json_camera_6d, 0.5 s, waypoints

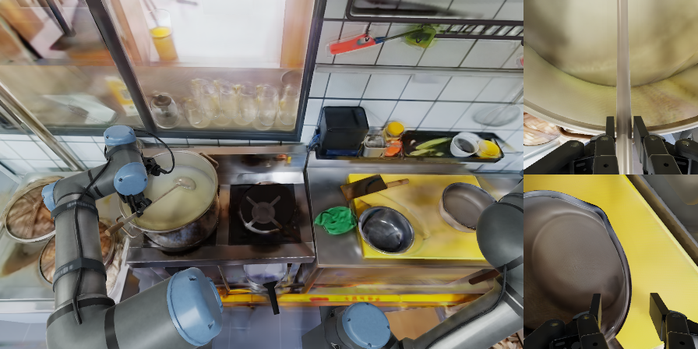R 958 160 1058, -25 39 89, 73 68 -9, 45. L -419 125 926, -14 74 66, 88 40 -26, 19. Camera 1091, 1 -57 -82
{"right": {"position": [0.958, 0.160, 1.058], "rotation": [0.639, -0.625, 0.448, 0.728, 0.679, -0.093], "gripper": 0.045}, "left": {"position": [-0.419, 0.125, 0.926], "rotation": [0.460, -0.538, 0.706, 0.876, 0.404, -0.262], "gripper": 0.019}}

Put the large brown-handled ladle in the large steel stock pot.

{"right": {"position": [0.958, 0.160, 1.058], "rotation": [0.639, -0.624, 0.449, 0.729, 0.679, -0.094], "gripper": 0.045}, "left": {"position": [-0.404, 0.130, 0.955], "rotation": [0.491, -0.497, 0.716, 0.854, 0.436, -0.283], "gripper": 0.000}}
